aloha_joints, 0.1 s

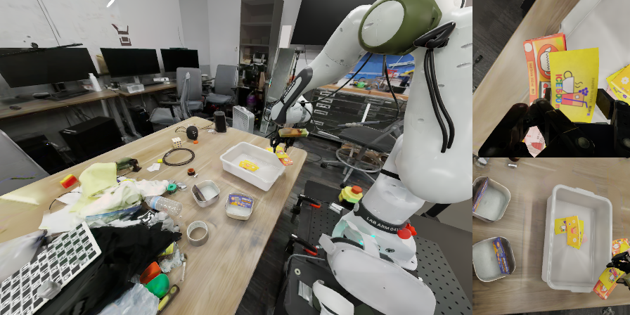R joints -6 19 -29 -134 16 149 7, 409 -304 149, 0 1 -100, 83 56 0, 58. Camera 276 507 657, 37 -72 -59, -87 -48 3
[-0.111, 0.329, -0.505, -2.343, 0.282, 2.608, 0.126, 0.70]

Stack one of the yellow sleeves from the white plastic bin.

[-0.152, 0.301, -0.509, -2.445, 0.273, 2.699, 0.013, 0.55]
